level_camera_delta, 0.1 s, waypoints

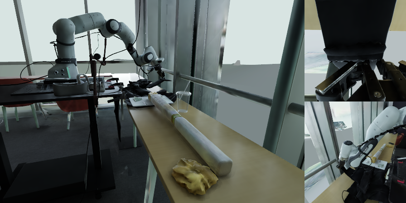R 116 248 1655, 46 88 14, -31 0 95, 20. Camera 372, 0 28 96, 100 0 0

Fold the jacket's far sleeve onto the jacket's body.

R482448497501497496480
